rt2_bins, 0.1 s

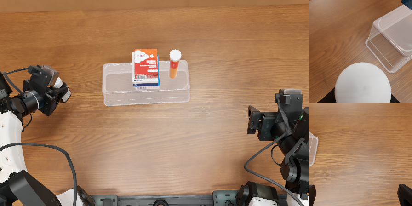R 235 -280 235, 76 0 -65, 0 -100 0, 93. L 343 308 176, 62 -45 -64, -58 -82 2, 33. Camera 30 31 907, 33 -1 -94, -3 -100 0

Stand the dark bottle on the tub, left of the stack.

0 128 128 128 128 128 128 7 131 121 128 127 127 127 186
